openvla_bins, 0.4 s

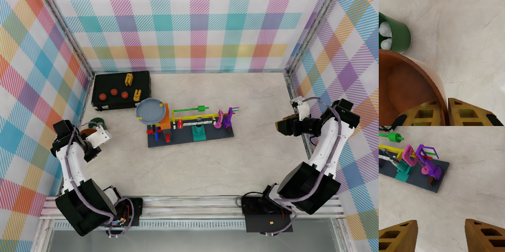R 351 -15 832, -54 -14 83, 82 -33 47, 43. L -403 92 931, -2 9 100, 66 75 -6, 5. Camera 960, -1 -50 -87

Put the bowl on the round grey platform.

104 123 136 119 139 133 119 154 104 101 126 133 137 0
